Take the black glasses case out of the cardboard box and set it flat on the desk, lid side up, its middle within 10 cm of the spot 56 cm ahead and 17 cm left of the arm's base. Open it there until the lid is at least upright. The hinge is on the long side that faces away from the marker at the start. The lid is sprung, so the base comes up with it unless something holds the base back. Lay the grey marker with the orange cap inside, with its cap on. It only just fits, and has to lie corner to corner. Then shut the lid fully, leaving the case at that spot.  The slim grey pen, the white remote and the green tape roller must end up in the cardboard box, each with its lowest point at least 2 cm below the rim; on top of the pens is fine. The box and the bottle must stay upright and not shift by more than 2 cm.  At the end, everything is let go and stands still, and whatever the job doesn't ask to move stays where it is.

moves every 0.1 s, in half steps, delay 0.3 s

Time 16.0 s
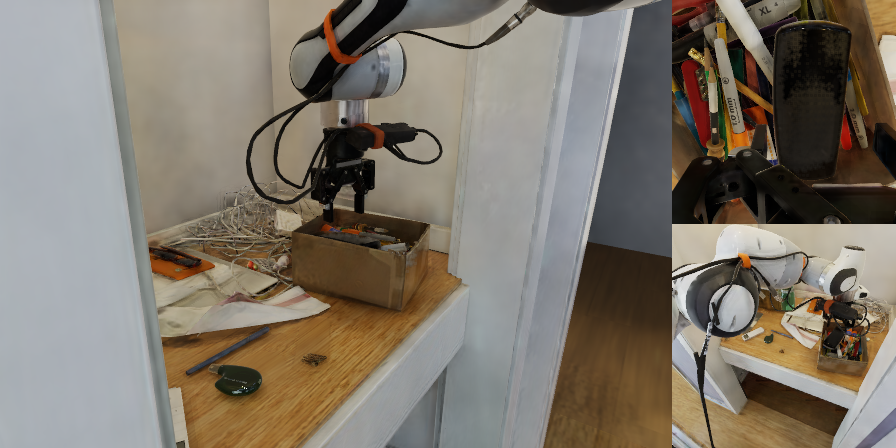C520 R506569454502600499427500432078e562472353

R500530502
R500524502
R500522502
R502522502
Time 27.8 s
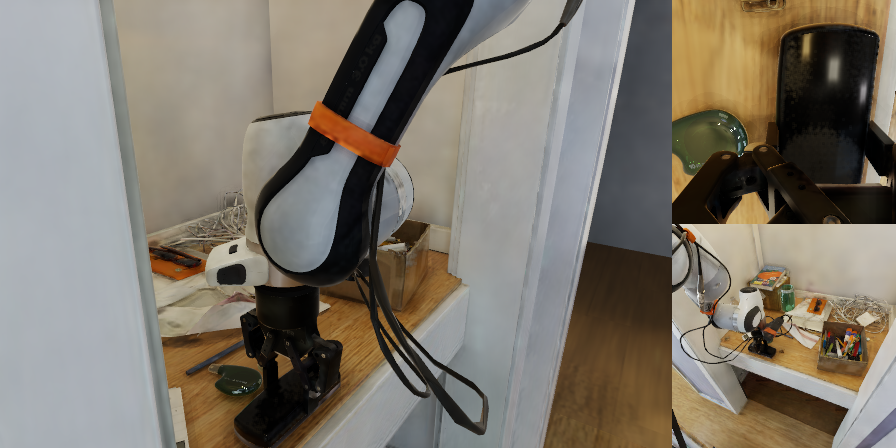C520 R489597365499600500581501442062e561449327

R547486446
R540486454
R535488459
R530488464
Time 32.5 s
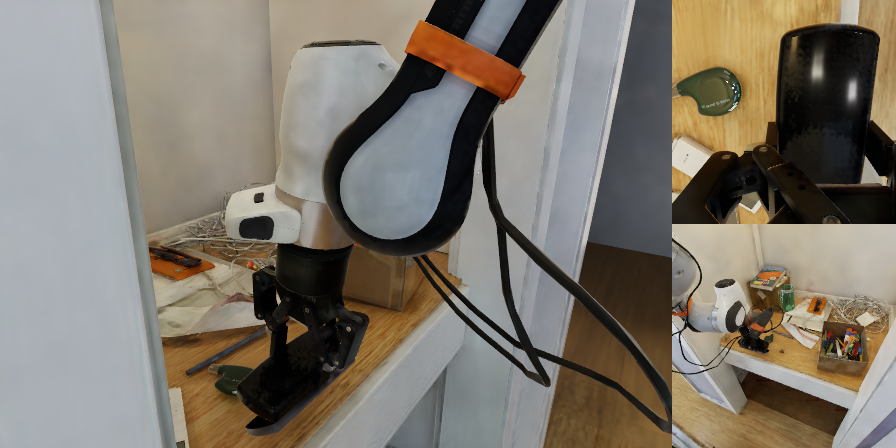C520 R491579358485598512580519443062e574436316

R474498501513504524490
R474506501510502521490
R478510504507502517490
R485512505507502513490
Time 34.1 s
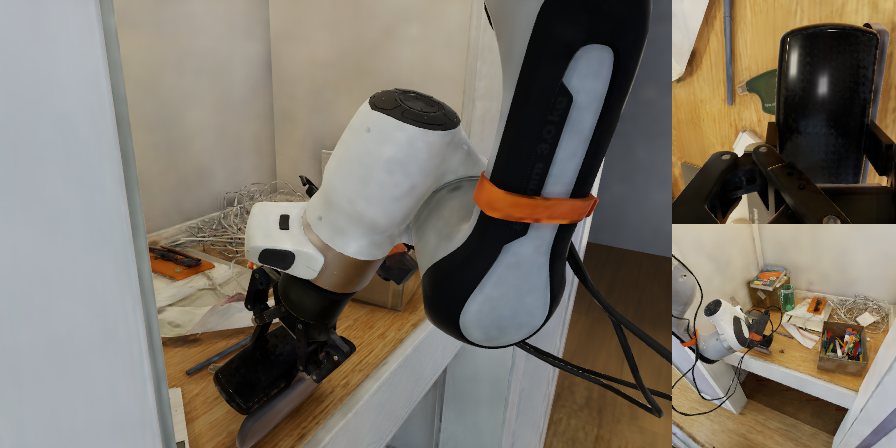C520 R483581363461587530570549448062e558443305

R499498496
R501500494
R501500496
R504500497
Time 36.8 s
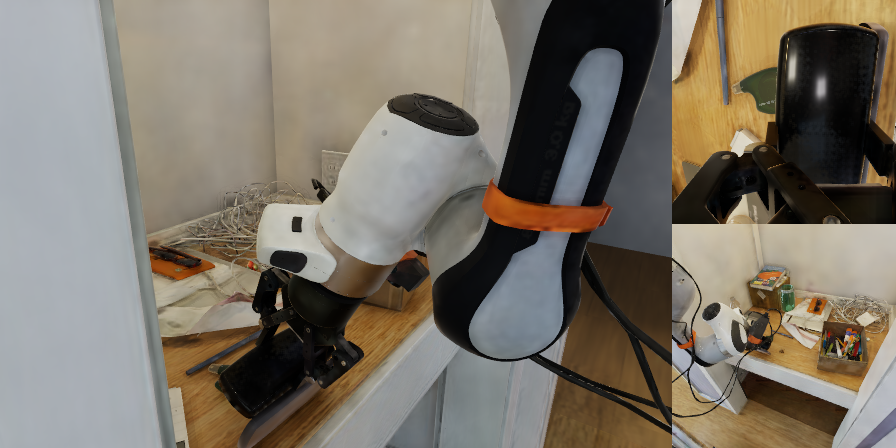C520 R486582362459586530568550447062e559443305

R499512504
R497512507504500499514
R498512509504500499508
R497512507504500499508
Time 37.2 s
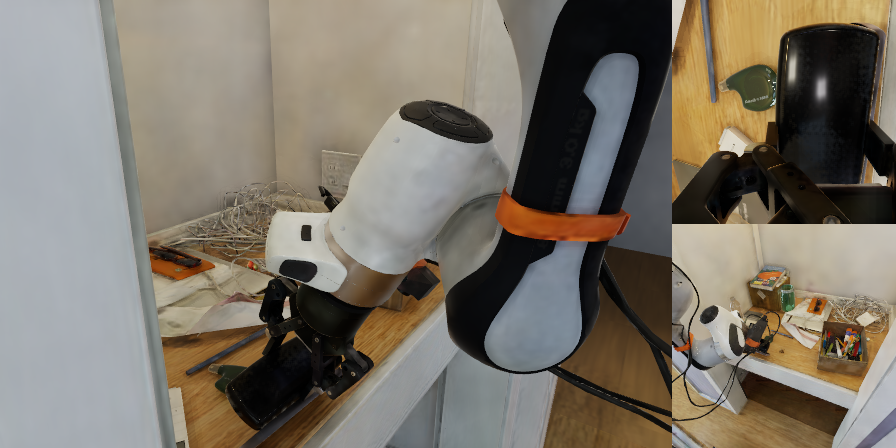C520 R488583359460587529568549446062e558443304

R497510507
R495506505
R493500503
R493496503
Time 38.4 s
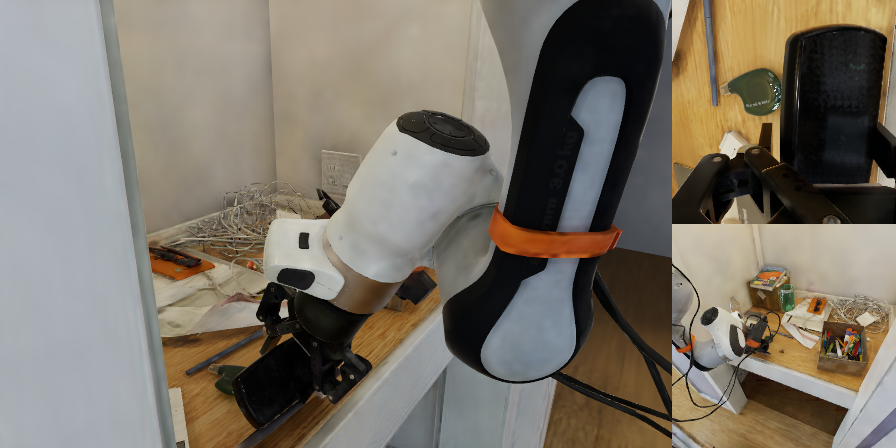C520 R487584360460586531568551447070e555445302

R502522498
R500526498
R498528498
R495528497
R493522497
R494516499
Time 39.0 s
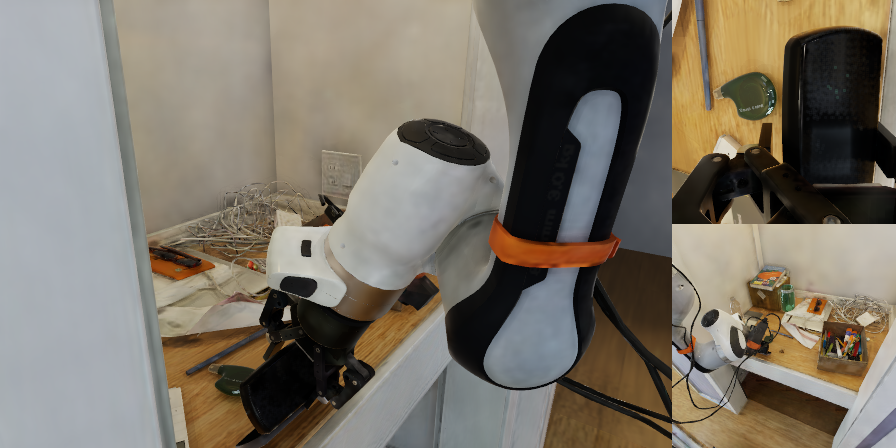C520 R488587361461587531569550447070e554446302

R503488493
R512464486
R526434475
R542410464
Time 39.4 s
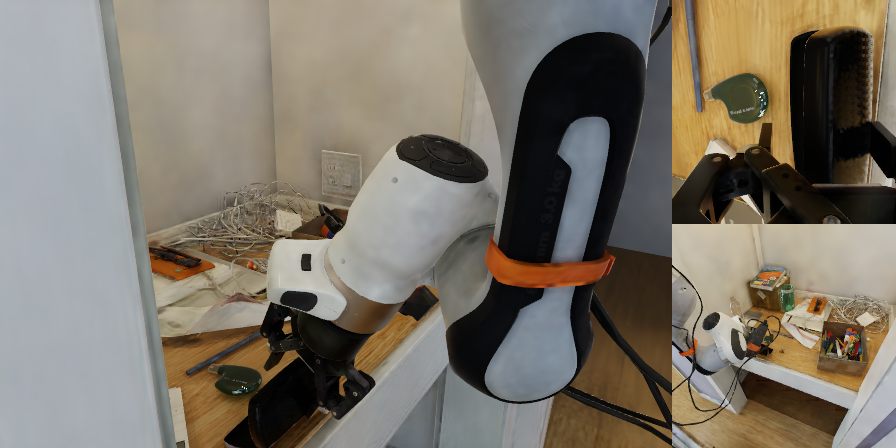C520 R488589360461587531569550448070e552448301

R556396453
R565394443495498497500
R557426445491498496500
R545464447489496494500
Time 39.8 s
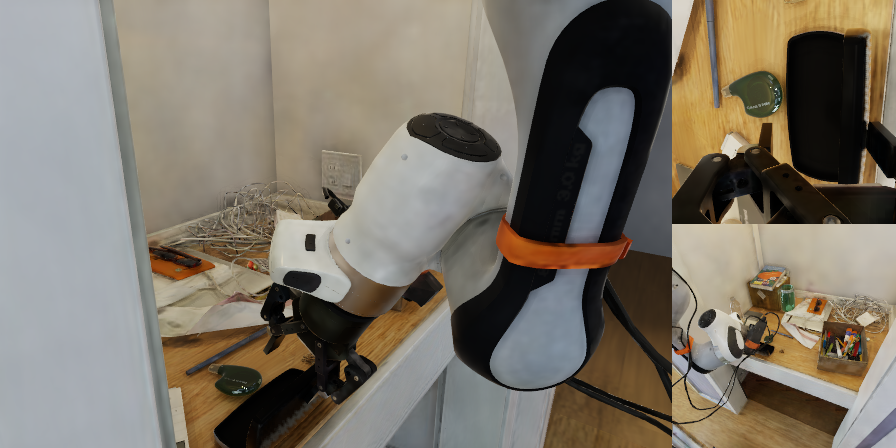C520 R489582360459585533567553448070e556444299

R537492458489496494500
R529502478493496495500
R522502486495498495500
R518502486495498497500
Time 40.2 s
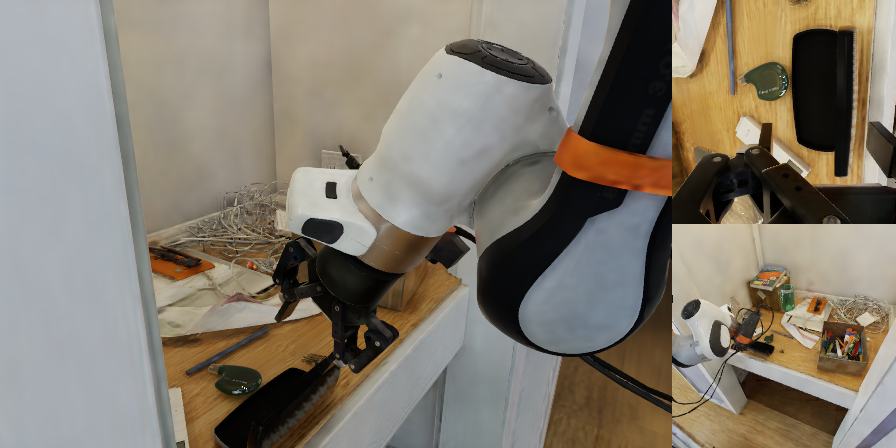C520 R493570356459585534567553448070e571435295

R512500488
R506498491
R503498495
hold
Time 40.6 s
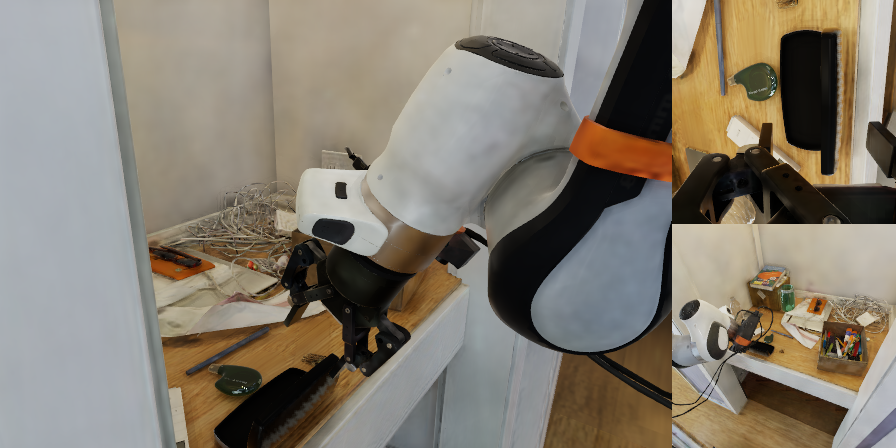C520 R496571354460586532568551447070e573434295

hold
R501500504
R501502506
R501502504
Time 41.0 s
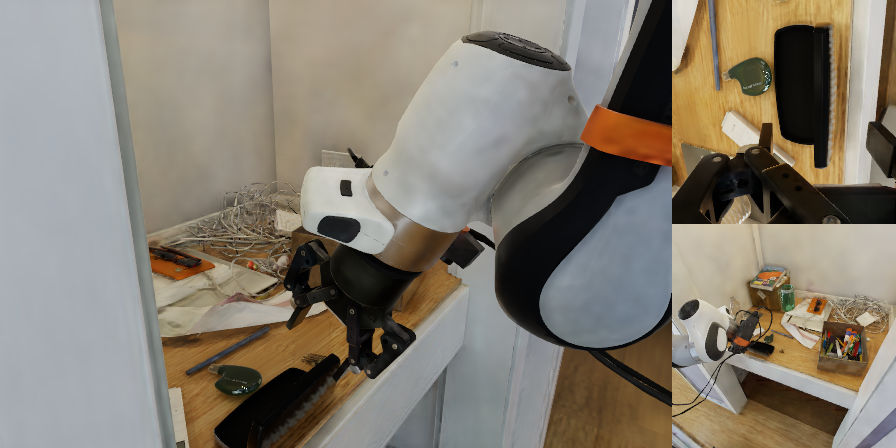C520 R496570353460586530568550447070e575433297

R499502504
hold
hold
hold
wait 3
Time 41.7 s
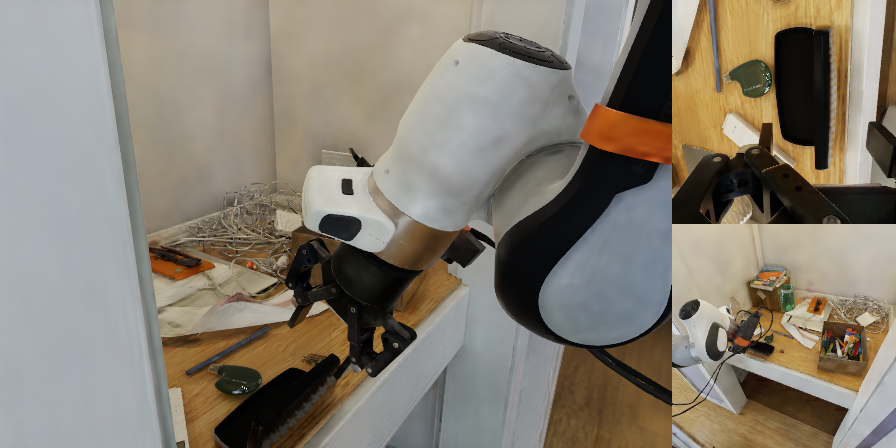C520 R497570353460586530568550447070e575433297

R485506509497512494500
R473508521492526489500
R461510530489538486500
R450510536487546486500
R446512539485550486500
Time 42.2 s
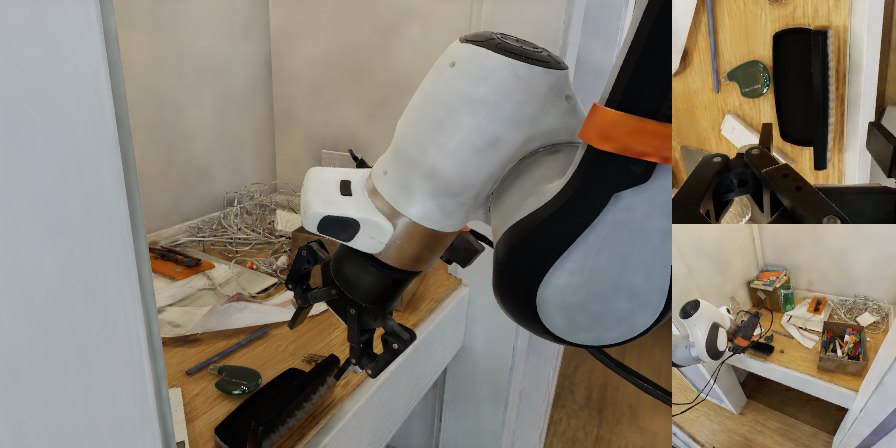C520 R497571354462587530568549445070e575433297

R449516540485550486500
R451518542483552487500
R451518542483552487500
R449520540484552489500
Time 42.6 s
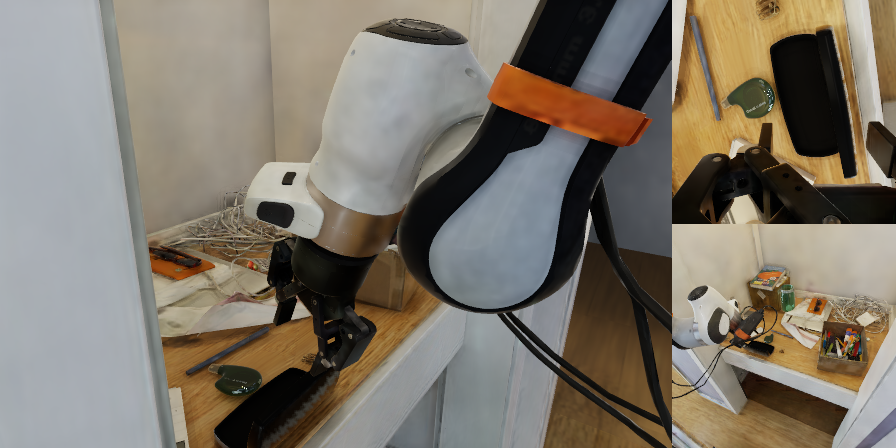C520 R491572357475592529558539428070e572434297

R446520539482550489500
R446522539482550491500
R446524539480552492500
R447524541480552492500
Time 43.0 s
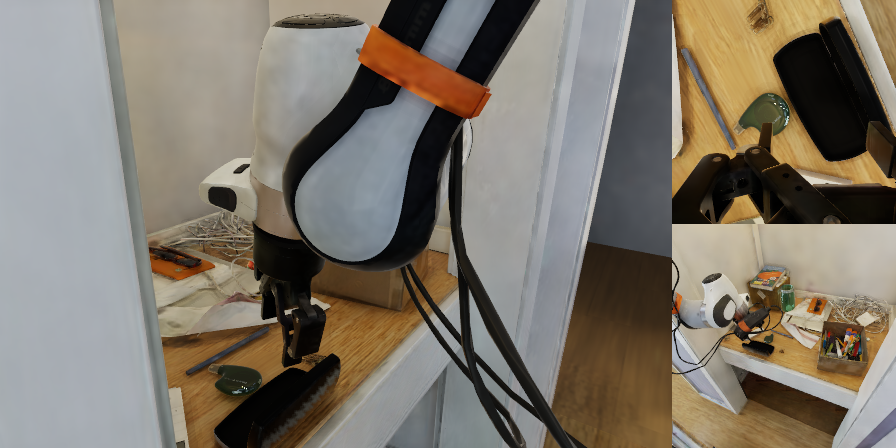C520 R485574363487596525540528413070e566437299

R446524539480552493500
R457520530487538494500
R458520528487534496500
R462518523487534496500
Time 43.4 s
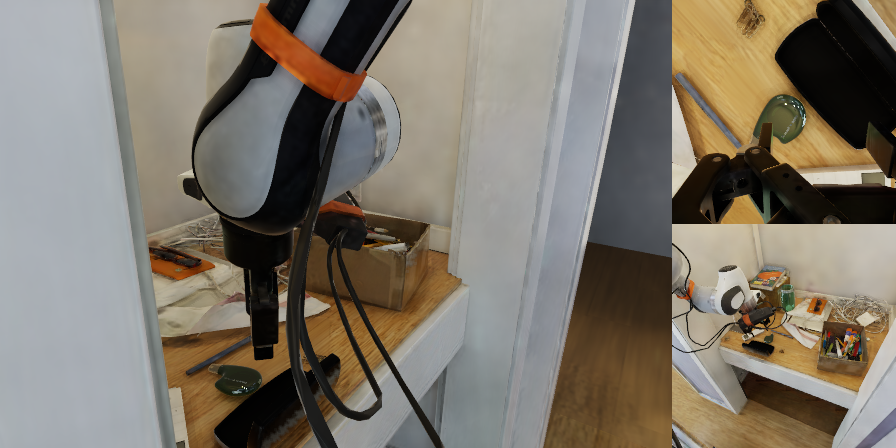C520 R479576367495599516519516403070e559443302

R463516521487534496500
R471512518491524498500
R475512517493522497500
R476512513494520499500
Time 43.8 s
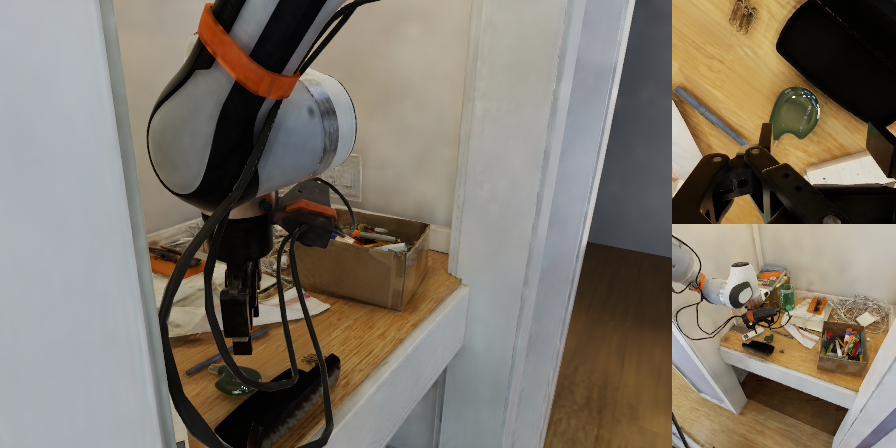C520 R474578371499600509503509400070e553447304

R476510513494522499500
R476510515492522500500
R478510514491522498500
R480510514493520497500
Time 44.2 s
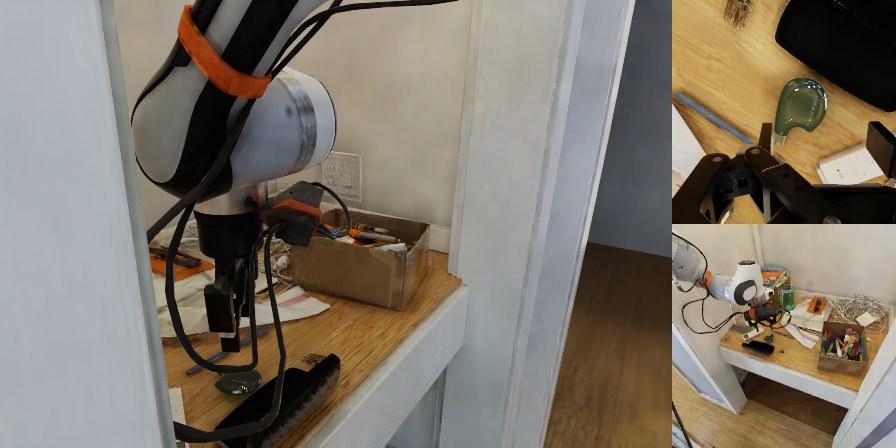C520 R471578373499600505494505400070e550451307

R484508511496516499500
R487508507498512498500
R490506502498508498500
R492506501500506498500
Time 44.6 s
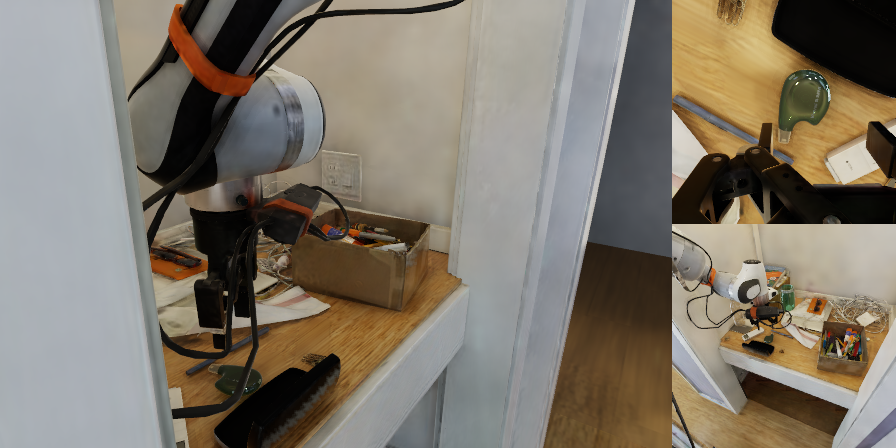C520 R469579374499600501486501401070e548453308

R494504501500506498500
R494504503500506498500
R494504503
R496504503
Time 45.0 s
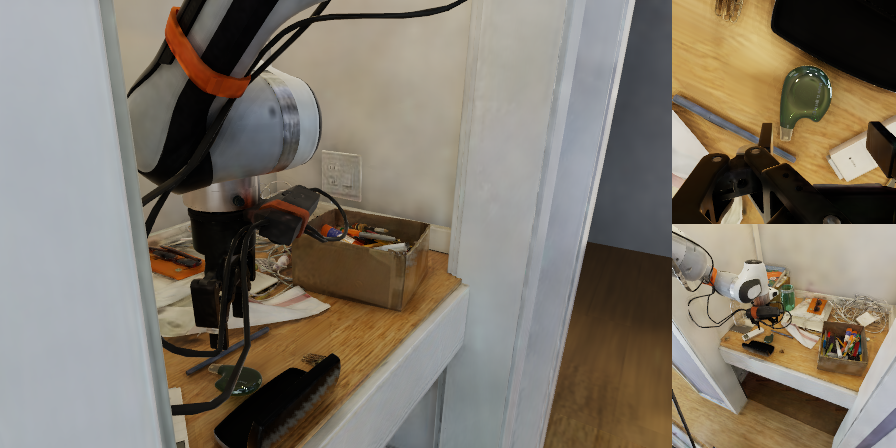C520 R468579375499600500484500401070e548454309

hold
hold
hold
hold
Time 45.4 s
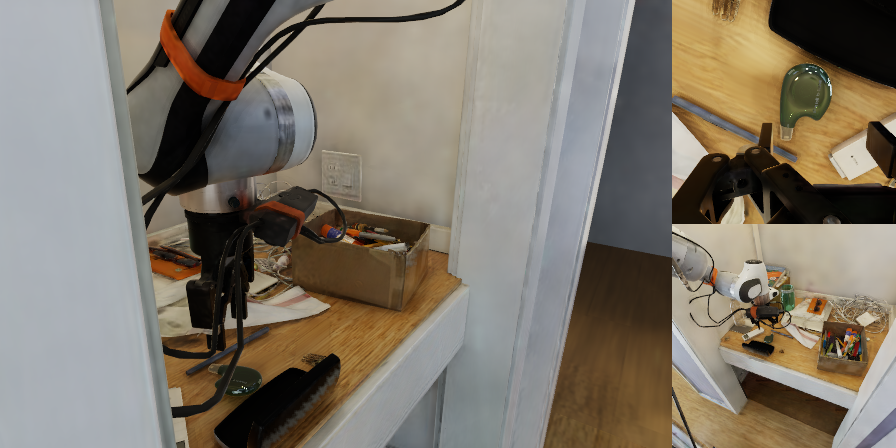C520 R468580375500600500482500402070e547454309

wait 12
R506526499500504500500
R508552499500506500500
R508552499500506500500
R506564501
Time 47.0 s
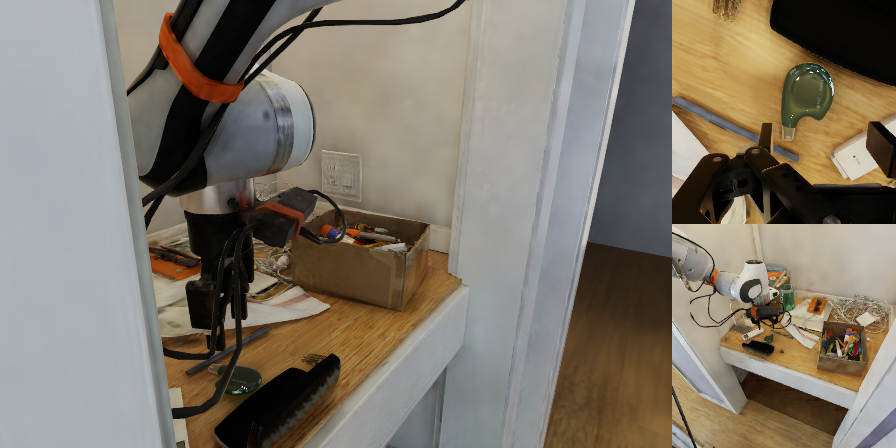C520 R468580375500600500481500402070e546455309

R498566502
R496564503503504504500
R495560505
R493544505
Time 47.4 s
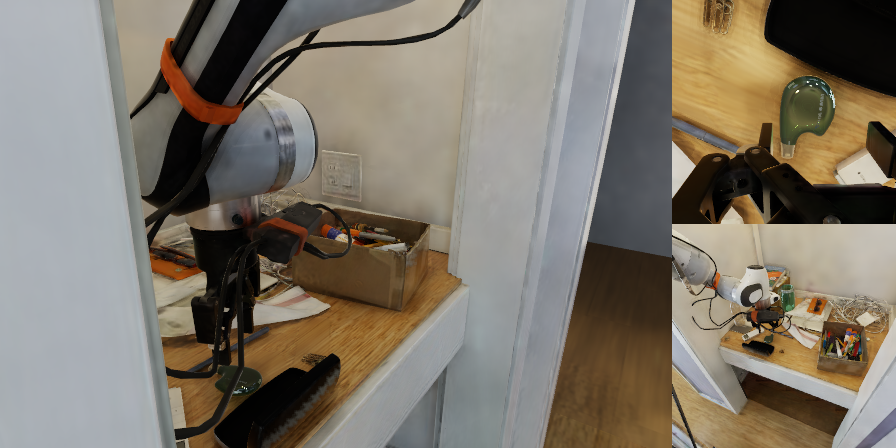C520 R469586374501600499479499402070e545457310

R491536506
R489530506
R487530507
R487532507
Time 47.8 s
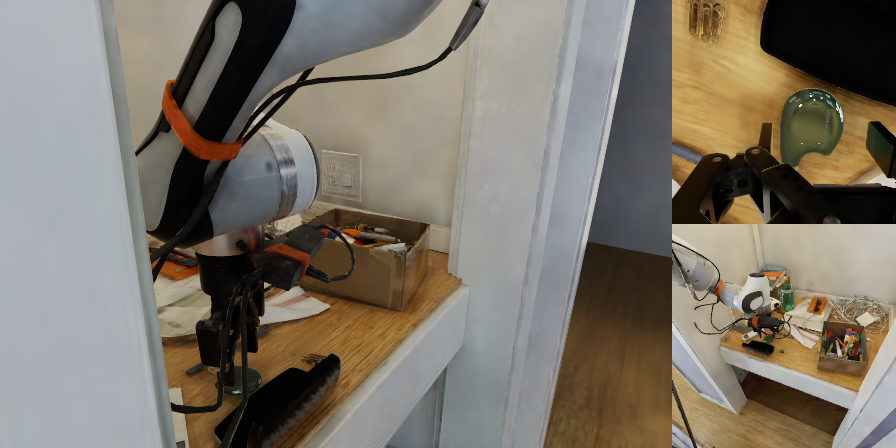C520 R470593374502600499477499403070e543460310

R487532507
R487528507
R485526507
R485526507
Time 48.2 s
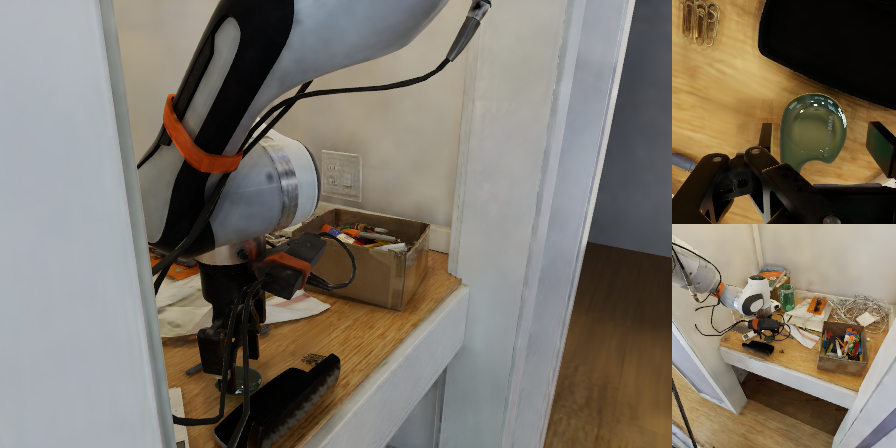C520 R471596374502600499477499403070e542461311

R485522509
R485518509
R485516509
R485514507
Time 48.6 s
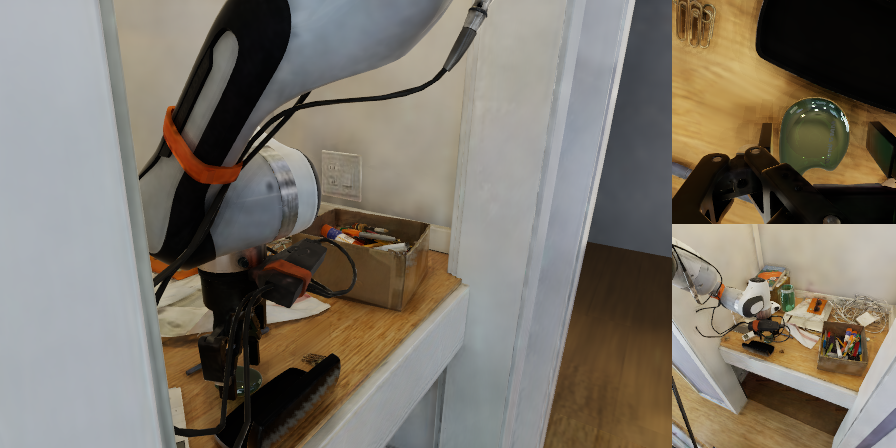C520 R471598374502600499477499403070e541463311

R485512507
R489512506
R493508505
R496504503
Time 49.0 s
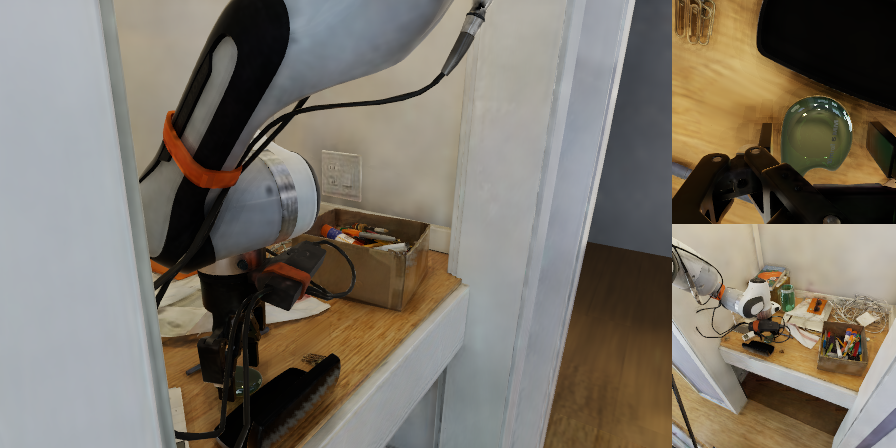C520 R470599374501600499477499403070e541463312

hold
hold
hold
hold
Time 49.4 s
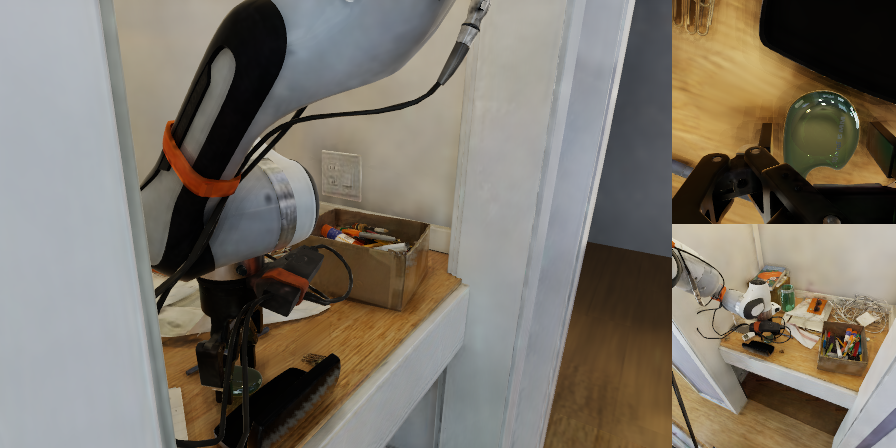C520 R469600375500600500477500403070e540464312

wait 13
R502498498500500500460
R502498498500500500460
R502498498500500500460
R502498498500500500460
R504500497500500498460
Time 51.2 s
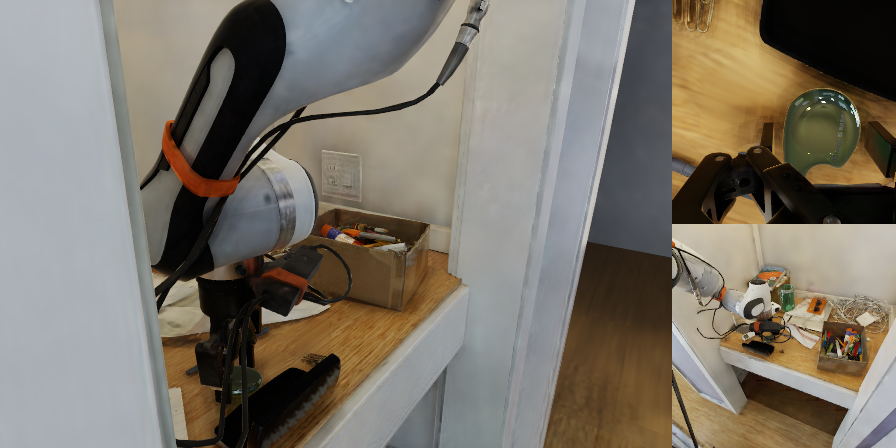C520 R469600375500600500478500403063e540465312

R504500497500500498460
R504500497500500498460
hold
hold
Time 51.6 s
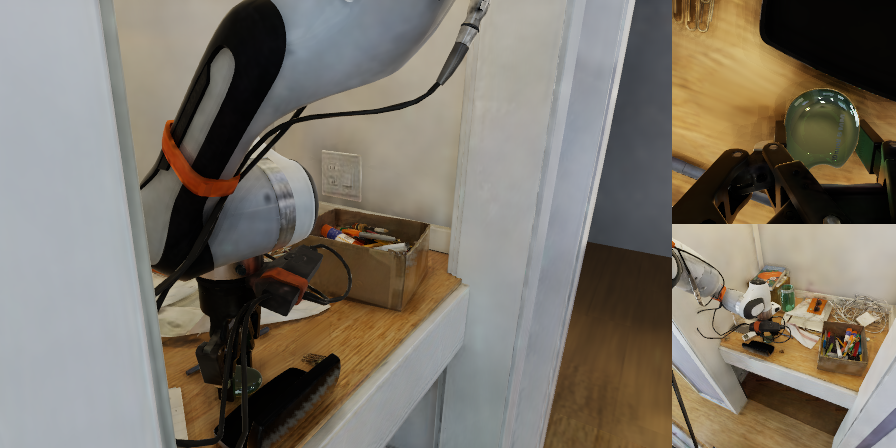C520 R469600375500600500478500403052e540464312

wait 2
R504472501
R504446501
R514418530
R527398558
R539406578
R545422587
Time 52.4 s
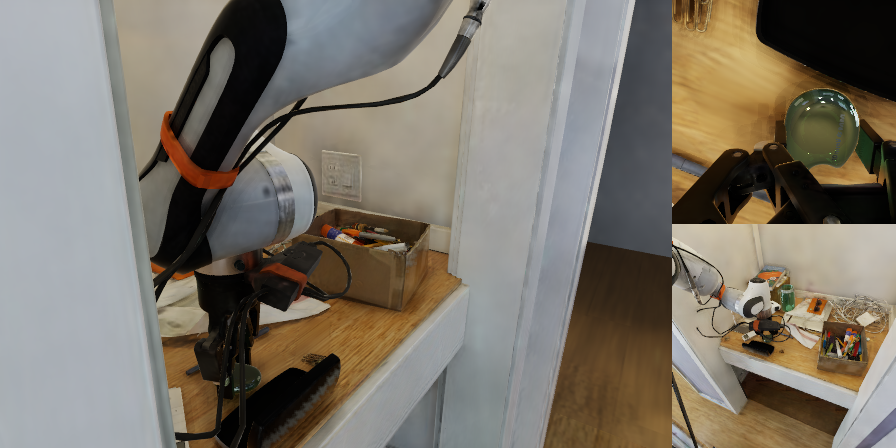C520 R468597375500600499478499403052e541463312

R547442587
R543452588
R539456586
R533454587
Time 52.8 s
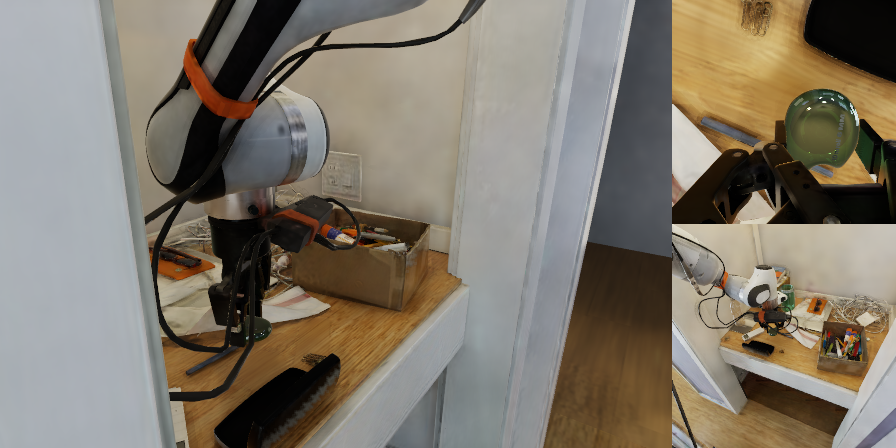C520 R473584384499600499476499403052e546457314

R529454590504496497490
R530454594504496497490
R530456596504496497490
R531460600504496497490
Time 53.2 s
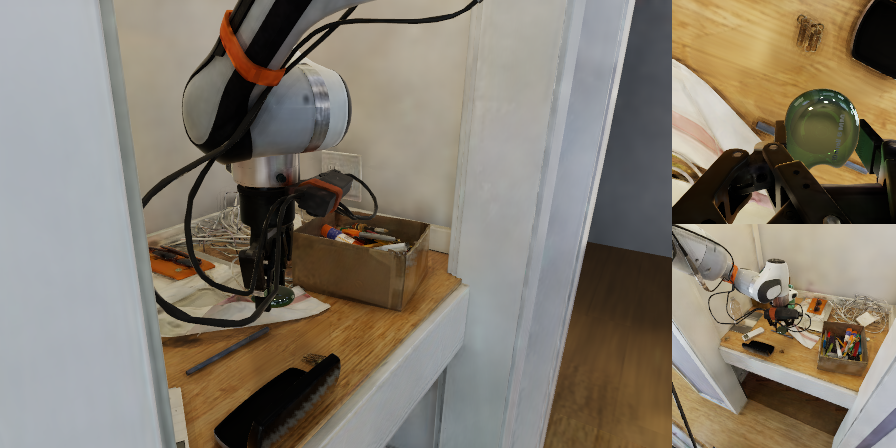C520 R479577395499600499476499403052e550455319

R531464602504496497490
R531468602504496497490
R532474604504496497490
R532482608503496495490
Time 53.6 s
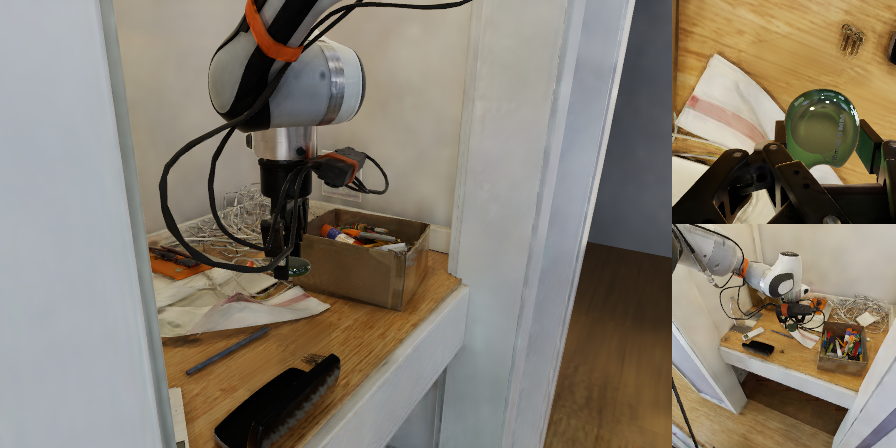C520 R485571407499600499476499403052e552454323

R531488610503496495490
R529498613503494495490
R528504615503494495490
R525510613503496495490
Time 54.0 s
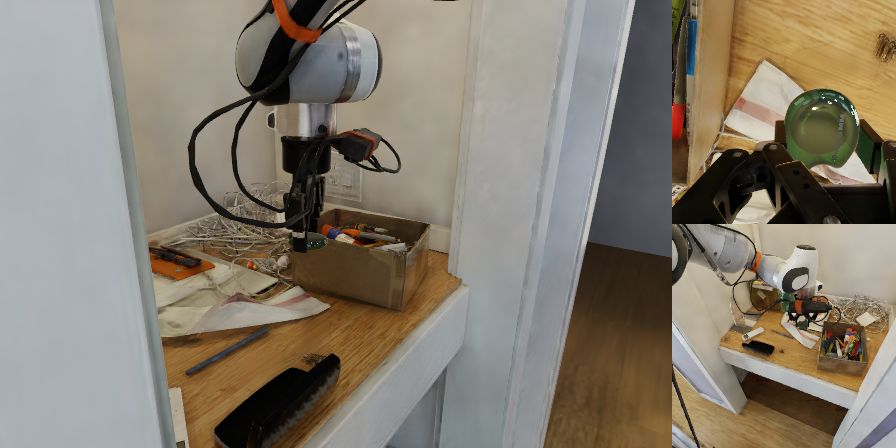C520 R491565420498600499476498403052e555455329

R523512614503496495490
R523514614503496495490
R521516614503496495490
R521530612
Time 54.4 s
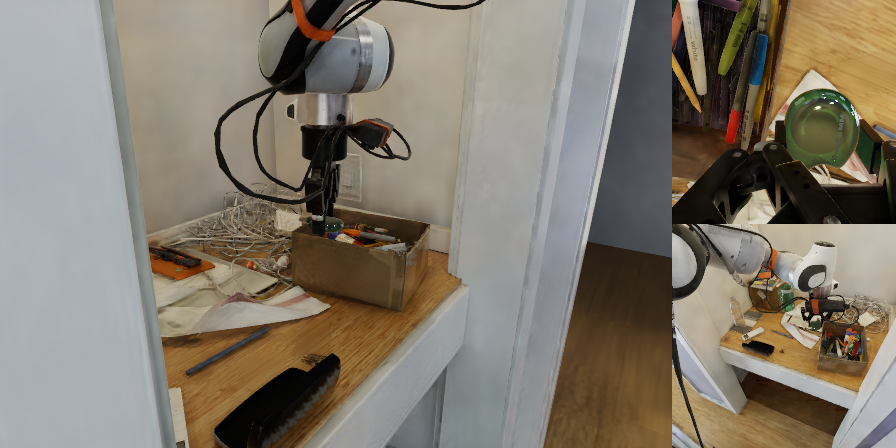C520 R497563433498600499477498403052e556459336

R520542608
R516550599
R506562574
R496566554
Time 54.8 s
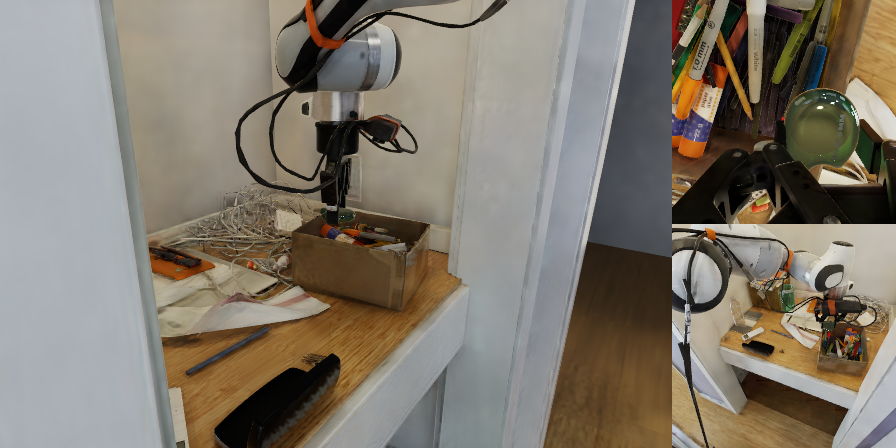C520 R503564446499600499477499403052e557466344

R489564537
R487556529
R487542527
R489534527
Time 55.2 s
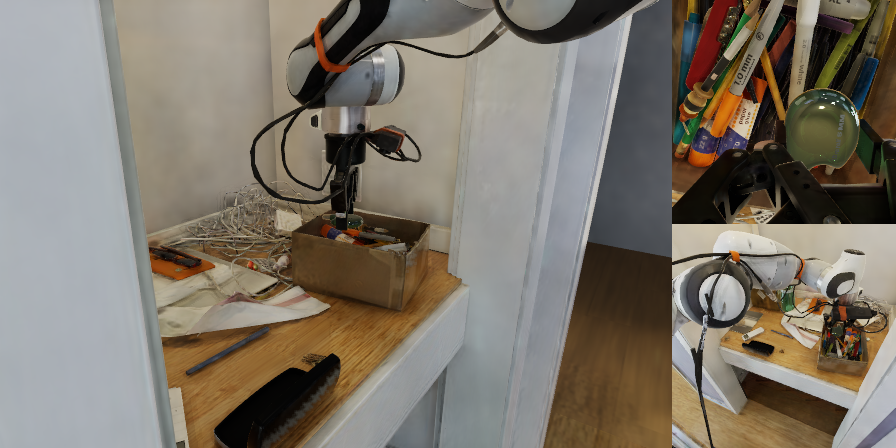C520 R507571454501600499477499403052e557474350

R489530527
R489532527
R489534527505498505490
R489536527505498505490
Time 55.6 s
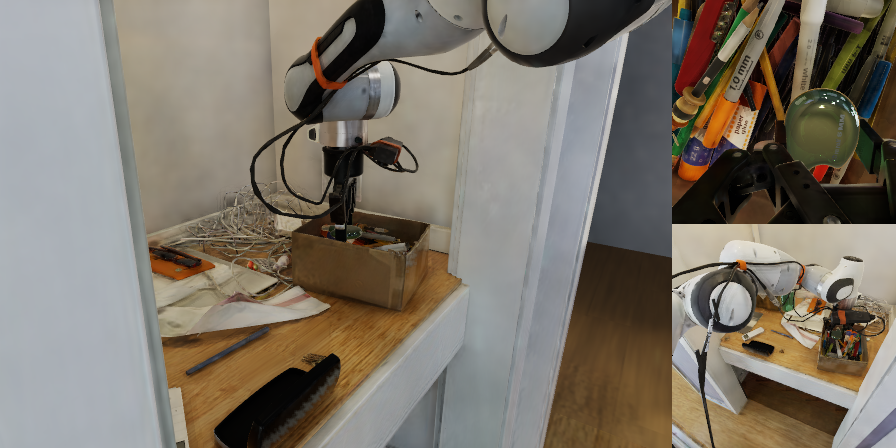C520 R506576455502600498478499402052e557478352

R489536527505498505490
R488530525
R488524525
R488520525
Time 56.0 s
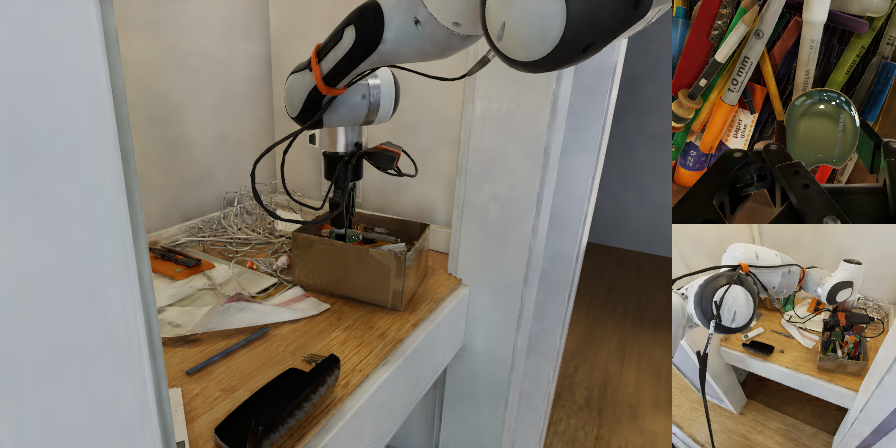C520 R506578455502600498478499402052e556479352

R488516525
R492514522503500504514
R495512517502500502514
R496506511500500502514
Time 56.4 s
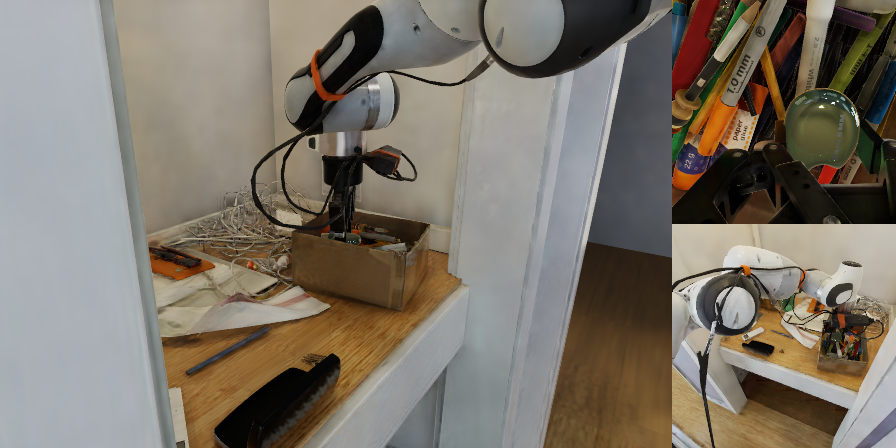C520 R506580455501600499479499402052e556480353

R495502505500500500509
hold
R499498496
R501498494
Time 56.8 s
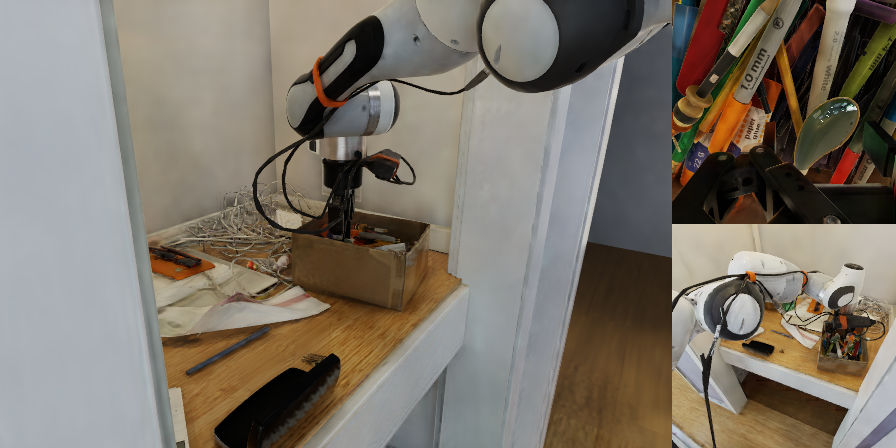C520 R505582458500600500479500402066e557483355

R505498493
R505498493
R505498493
R505498493
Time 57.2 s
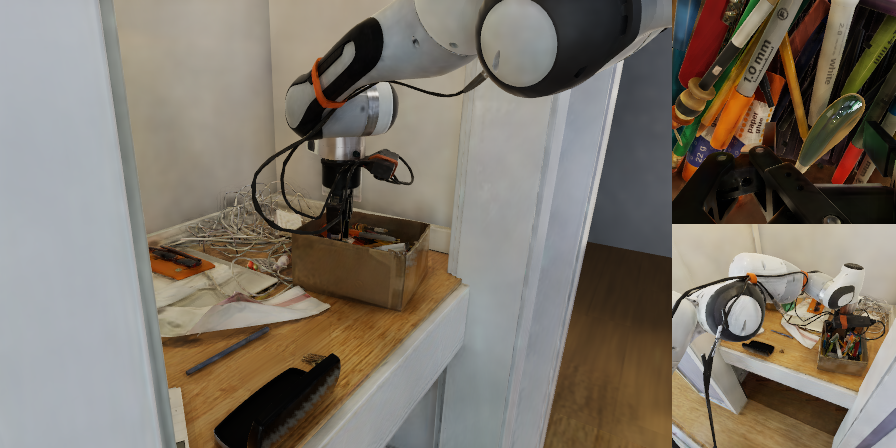C520 R504582459500600501479501402066e557484355

R503498493
R503498495
R504498497
R502496498
R502496498
R502496498
